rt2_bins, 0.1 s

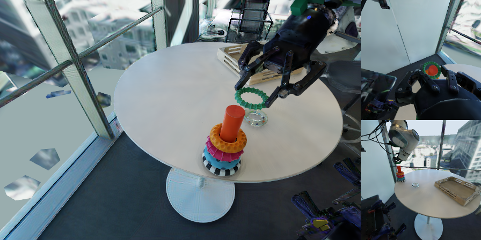R 457 280 236, -17 80 -57, 98 21 0, 61. Camera 291 530 438, 61 -34 -71, -49 -87 0

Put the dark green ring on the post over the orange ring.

0 128 130 127 128 128 129 192
